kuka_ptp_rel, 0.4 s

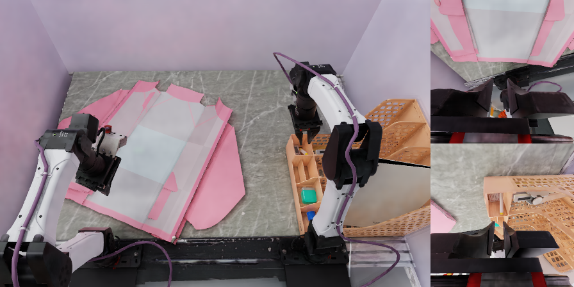R joints 6 111 98 -80 10 3, 321 -301 136, -2 -17 -98, 5 -98 17, 21. L joints -1 64 59 -78 3 18, 152 304 155, 14 -6 -99, -34 -94 1, 34. Camera -177 8 937, 52 -3 -86, -2 -100 2

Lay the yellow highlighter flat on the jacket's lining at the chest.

R: PTP_REL {A1 -0.58, A2 -0.02, A3 -7.43, A4 8.06, A5 0.75, A6 -2.78}
R: GRIP(20.6)
L: PTP_REL {A1 -0.12, A2 0.05, A3 0.02, A4 -0.03, A5 0.04, A6 -0.01}
L: GRIP(33.7)
